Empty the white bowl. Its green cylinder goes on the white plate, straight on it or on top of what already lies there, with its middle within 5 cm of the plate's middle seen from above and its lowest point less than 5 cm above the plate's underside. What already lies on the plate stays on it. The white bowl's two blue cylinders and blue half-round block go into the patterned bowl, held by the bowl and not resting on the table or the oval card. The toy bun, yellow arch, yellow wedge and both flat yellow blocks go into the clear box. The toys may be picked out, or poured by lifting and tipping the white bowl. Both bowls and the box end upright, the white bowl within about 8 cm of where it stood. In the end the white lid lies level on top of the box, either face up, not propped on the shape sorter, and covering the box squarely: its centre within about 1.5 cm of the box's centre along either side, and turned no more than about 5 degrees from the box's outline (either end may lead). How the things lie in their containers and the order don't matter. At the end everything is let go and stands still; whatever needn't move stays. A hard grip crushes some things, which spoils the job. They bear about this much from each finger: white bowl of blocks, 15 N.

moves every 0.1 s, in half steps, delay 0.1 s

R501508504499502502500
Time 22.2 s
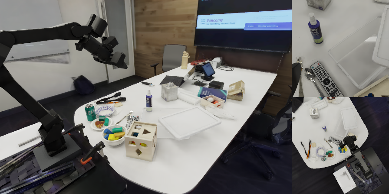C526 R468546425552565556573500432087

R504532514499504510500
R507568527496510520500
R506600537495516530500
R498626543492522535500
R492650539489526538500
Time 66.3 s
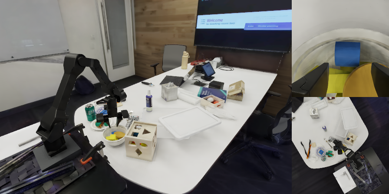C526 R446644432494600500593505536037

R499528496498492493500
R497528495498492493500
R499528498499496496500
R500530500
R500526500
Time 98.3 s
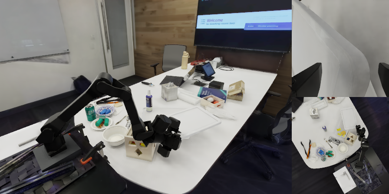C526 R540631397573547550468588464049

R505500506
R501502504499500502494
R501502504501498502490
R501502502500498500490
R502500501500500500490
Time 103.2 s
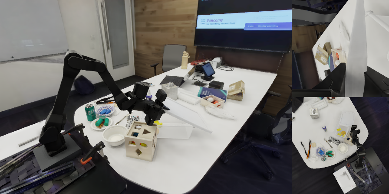C526 R527601414587538532461592495008

R493496508502506499500
R495496511501506498500
R495498511
R494496513501506498500
R495498509502506501500
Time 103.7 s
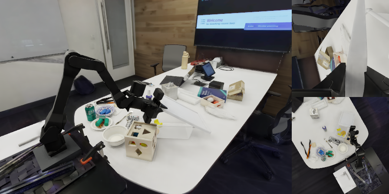C526 R525600416588537528462592497008

R495498509
R495498509501504498500
R498496508
R498496508501504498500
R498498508
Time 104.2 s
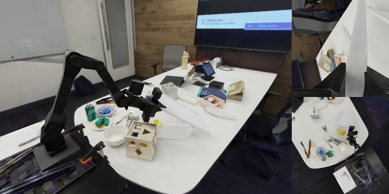C526 R523601418590537524462593499008

R497496510502504501500
R498498508
R497498510501504498500
R498498508
R498498508501504498500
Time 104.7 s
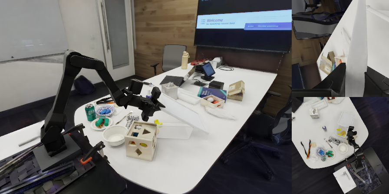C526 R522601420590537522462593500008

R498496508
R498496508502504499500
R500498506
R501498502
R501496502
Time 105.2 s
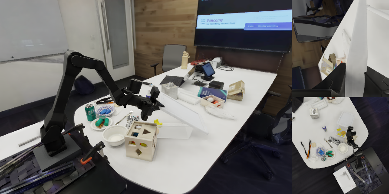C526 R522601421591537519463593501008

hold
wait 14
R500504500499500504508
R498508499500500508500
R495510503500500508500
R497510503500500508500
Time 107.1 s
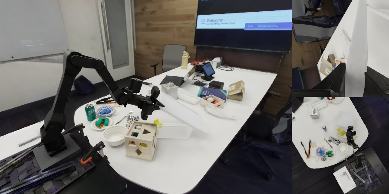C526 R522601421590538519460592502009

R498510501500500508509
R496512501500500508500
R495512503498500508500
R497512503498500508500
R498512501500500508500
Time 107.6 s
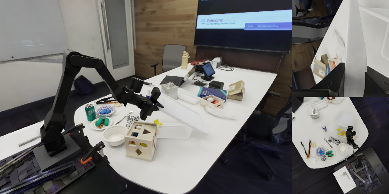C526 R521603422588544519455589502010

R498510501500500506500
R496512501500500508514
R496510501500502508500
R496512501499502510494
R497510503500500508492
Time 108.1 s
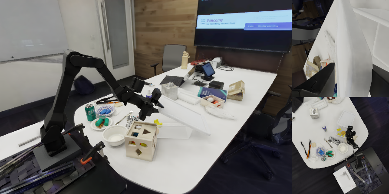C526 R520605422585550518449586502019

R498510501500500508496
R498508501498500508500
R498510501498500508504
R498510501500500508500
R498514501501502511500
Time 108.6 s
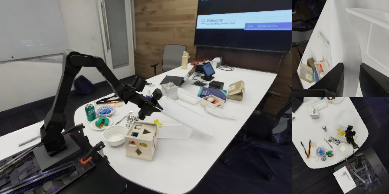C526 R520607423582555518444583502013

R498512501499502510500
R498512501499500510500
R498510501499500510500
R495512503499500510500
R498512501499502510500
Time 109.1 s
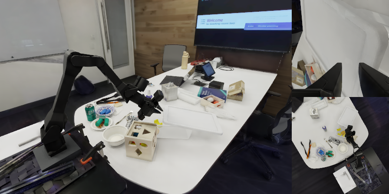C526 R519609423577561517438578502015

R498512501501502511500
R498510501501500511500
R498510501499500510500
R498512501499500510500
R498512501499500510500
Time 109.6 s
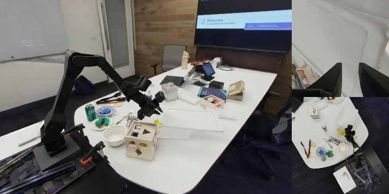C526 R519612423572567516431573502015

R498512499499500510500
R498510501500500508500
R498510499500502508500
R498510501501502511500
R498512499501500511500
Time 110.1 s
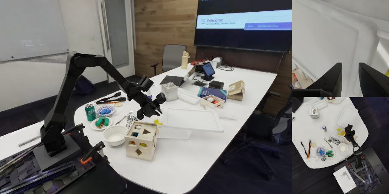C526 R518614424567573516426568503015

R498512499499500510500
R498508499498500506500
R496508499500500508506
R496510499501500511506
R498510501501500511500
